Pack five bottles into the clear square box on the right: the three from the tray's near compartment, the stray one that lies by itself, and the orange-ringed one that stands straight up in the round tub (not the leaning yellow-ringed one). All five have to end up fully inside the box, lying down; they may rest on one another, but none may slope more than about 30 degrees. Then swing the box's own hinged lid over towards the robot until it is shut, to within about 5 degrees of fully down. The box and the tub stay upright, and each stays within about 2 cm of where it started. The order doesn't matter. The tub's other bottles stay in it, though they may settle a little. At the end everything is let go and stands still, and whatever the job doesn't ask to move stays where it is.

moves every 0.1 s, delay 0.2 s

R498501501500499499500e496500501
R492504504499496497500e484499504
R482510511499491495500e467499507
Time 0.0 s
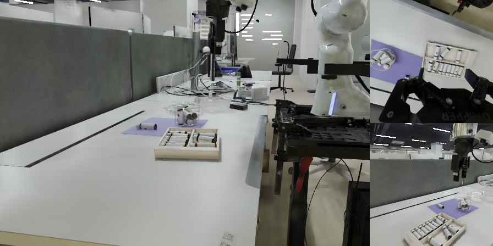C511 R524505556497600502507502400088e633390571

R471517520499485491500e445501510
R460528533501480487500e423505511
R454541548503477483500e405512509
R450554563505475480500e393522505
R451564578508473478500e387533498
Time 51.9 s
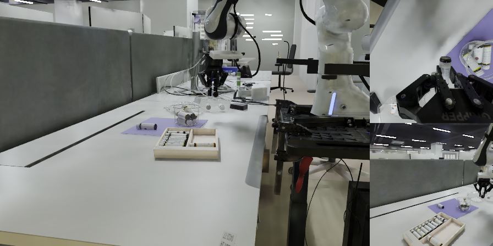C511 R529546643499600501409500459023e591399586

R505500543499507498490
R505500545499507498490
R504500541499507498490
R505500543499507498490
R505500545498507499490
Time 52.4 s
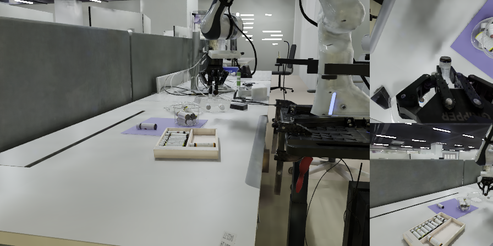C511 R531546660499600501405500468023e587403592

R505500541498507499490
R506499544498507499490
R506499546499507498490
R504499542499507498490
R504500544499507498490
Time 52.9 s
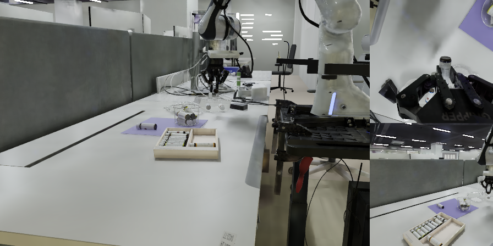C511 R533546674499600501403499476023e583407597

R504500546498508499490
R505500542498507499490
R506500545498507499490
R505500547499507498490
R504500542499507498490
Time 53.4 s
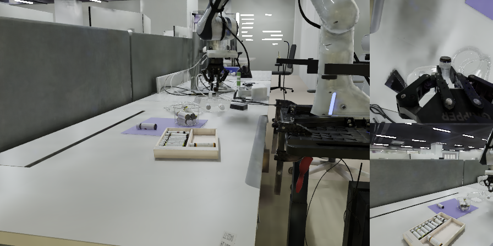C511 R535546690499600501401499485023e580412604

R504505543499507498490
R504510544498508499490
R503512540498508499490
R503521536498508499490
R501528531499507498490
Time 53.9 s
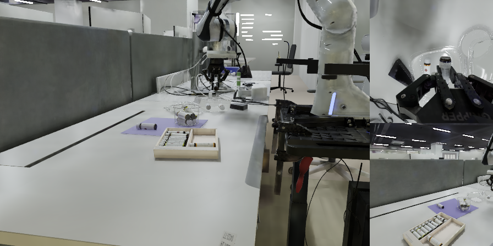C511 R537547705499600501400499493023e577419611

R499524521499505498490
R498526514499504498490
R497523508499503499490
R497518505499503500490
R498515505
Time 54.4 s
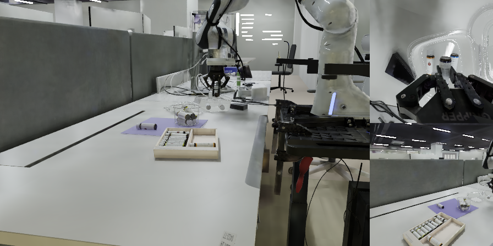C511 R538558714500600500400500498023e573428619

R498513506
R498511506
R499510506
R499509506
R499508506
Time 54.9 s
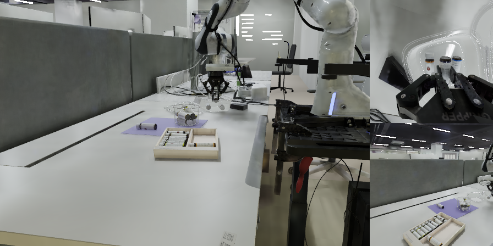C511 R538563714500600499400500499023e572433621

R499508506
R499507506
R499505506
R499502506
R499500506
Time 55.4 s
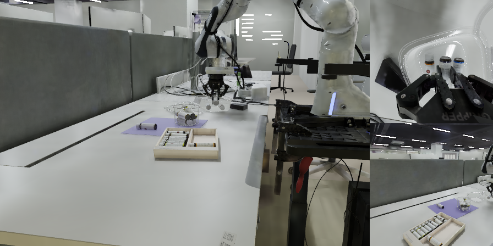C511 R538567714501600499400501499023e572435622

R499499505
R499498505
R500499504
R500499503
hold
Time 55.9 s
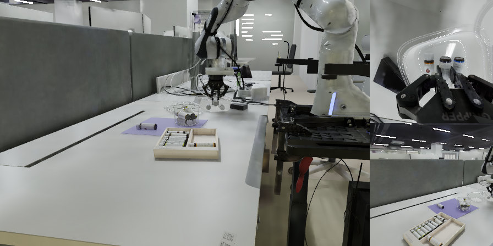C511 R538567714500600499400500499023e572435622

hold
hold
hold
R500500499500501499514
R501500500500501499512
R501493500500500499512
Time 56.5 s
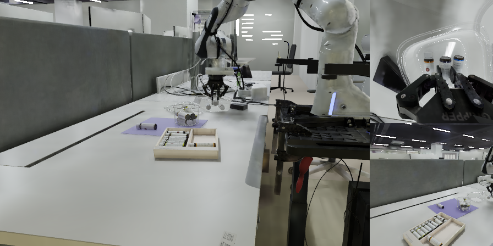C511 R537567715500600500400500500023e572435622

R501486500500500499506
R502465499
R503444498
R505426495
R505415490497499498500
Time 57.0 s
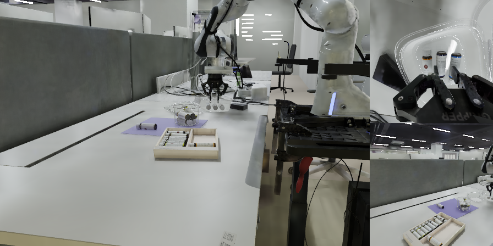C511 R536562718499600502400499501035e573433621

R507435485497499498500
R509460483496500498500
R511484482496500498500
R513498482496500497500
R512501484497500497500
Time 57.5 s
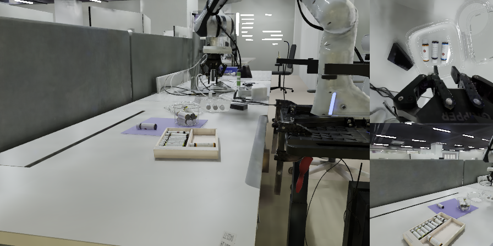C511 R535541719498600503400498500035e576424617

R510499485497500497500
R507496488498500498500
R505494491
R503494495
R502496498
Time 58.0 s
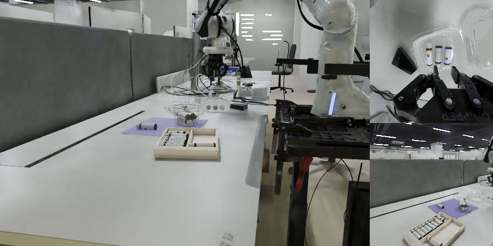C511 R537542716501600500400501500035e577423616

R501498500
hold
R499502501
R499502502
R499502502
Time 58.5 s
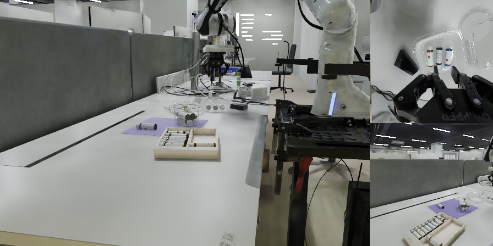C511 R538541715501600500400501501035e577421614

R498502502
R498502502
R498502502
R498502502
R498502502
R487503489500496500500e498500497
R457507454498488500500e494494484
R417511397496476500500e491485464
R426508406497479500500e493485466
R408505352497469500500e496474447
R442499392499478501500e502477461
R434497335498466502500e510468446
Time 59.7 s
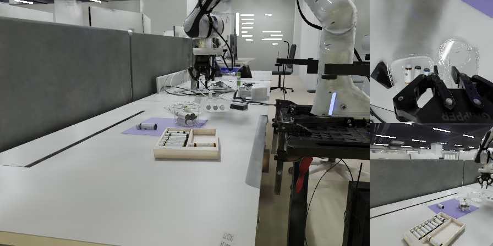C511 R517545691502600495402501481035e574420608

R461494379499475502500e512473460
R460491315499461502500e521466445
R479491365500471502500e520472459
R490487307501458503500e530466446
R502489364501469504500e526474462
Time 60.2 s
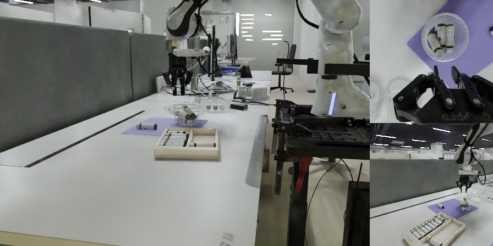C511 R490546627506600493421500439035e574412589

R523485320502458505500e538469453
R526487378502470504500e532476468
R548484348502460505500e542473463
R540487400502472505500e534480476
R557486384502466506500e541478475
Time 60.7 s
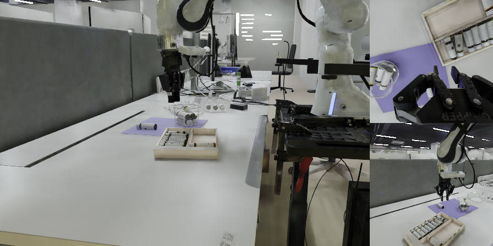C511 R493543565507600496458500409035e582404573

R565486393502466507500e543480478
R559488413502471506500e538482483
R542490449501482505500e529487491
R521493484500492504500
R504495506500498503500
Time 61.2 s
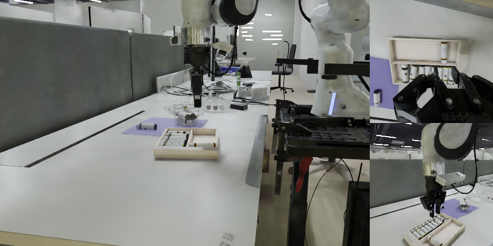C511 R511539526503600500496501400035e592399564

R498498512
R497499509
R498499506
R499498505
R500498503
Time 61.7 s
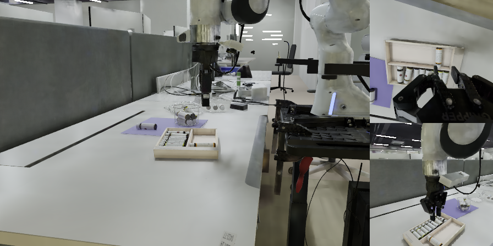C511 R514539524502600501500501400035e595398563

R500498502
hold
hold
hold
hold
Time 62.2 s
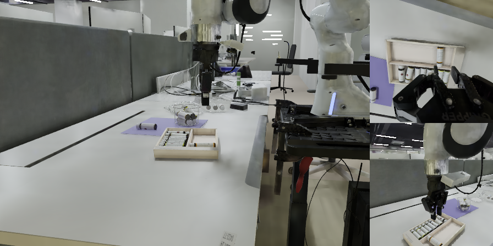C511 R514538525500600501500501400035e596397564

hold
R500515498
R500530497
R500543496
R499553495
R498558495500500499500
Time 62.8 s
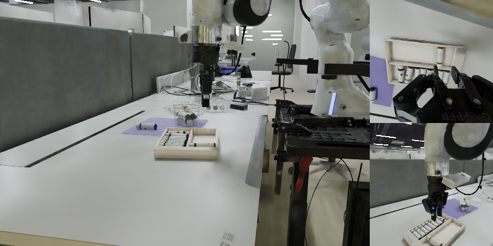C511 R515542525500600501501501400035e594399563

R498556494
R497544493
R495538493
R493532492
R492529493
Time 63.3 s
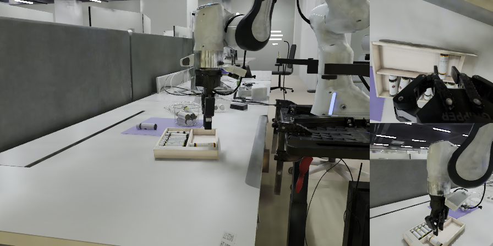C511 R516557526500600500504500400035e584405560

R492525493501503500500
R493523494501503500500
R493521494501503500500
R493519494
R494519494
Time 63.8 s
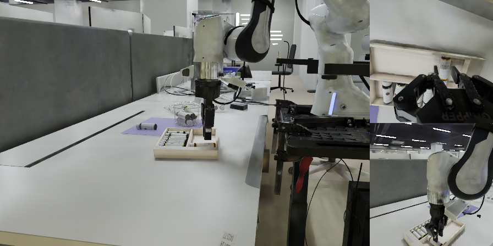C511 R516565525500600500504500400035e579409558

R494518494
R494519494
R494517494
R494515494
R494512495
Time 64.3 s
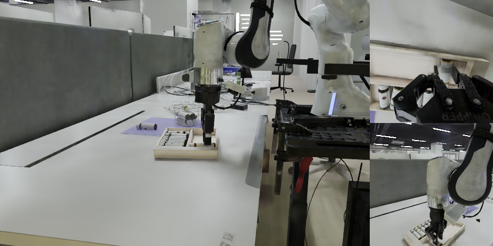C511 R516568525500600500504500400035e577411557

R494510495
R494508495
R495508495
R496507495
R498506497
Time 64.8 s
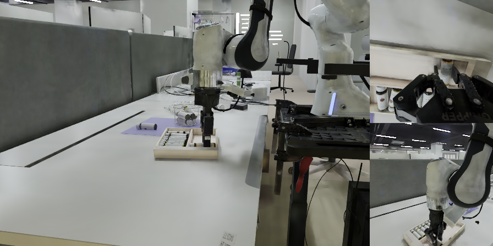C511 R515570525500600500503500400035e575413556

R499504499
hold
hold
R500498501
R501498501
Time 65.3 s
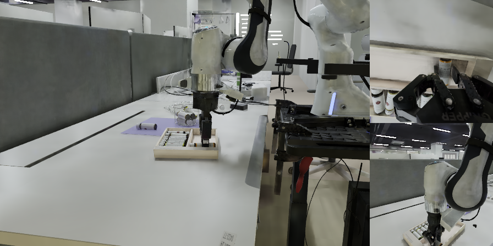C511 R514572524500600501501501400035e574415555

R501498501
R502498501
R502498501
R502498501
R502498501
R502498501
R502498501500500500464
R502497501500500500464
R502497501500500500468
R502496501500500500476
R502491501500500500477
